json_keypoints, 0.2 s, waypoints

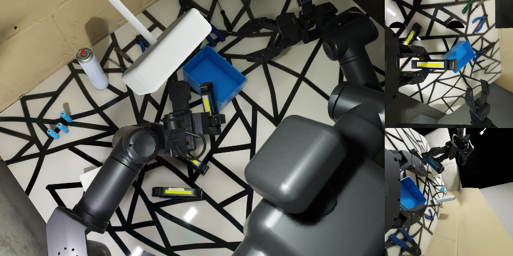R 362 -322 233, 57 78 -26, 75 -62 -23, 91. L 292 -100 199, -5 -51 -86, -74 -56 38, 36. Camera 130 190 1201, 18 -22 -96, -78 -63 0
{"right": {"points": [293.6, -415.9, 263.5, 321.0, -287.7, 245.9, 403.7, -357.0, 219.8]}, "left": {"points": [298.3, -38.6, 301.9, 271.2, -115.9, 209.8, 312.4, -84.8, 188.6]}}

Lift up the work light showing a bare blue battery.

{"right": {"points": [303.3, -385.7, 262.3, 315.1, -255.7, 263.4, 401.3, -303.8, 235.7]}, "left": {"points": [317.8, -25.0, 327.4, 302.6, -100.5, 234.9, 319.6, -92.6, 227.8]}}
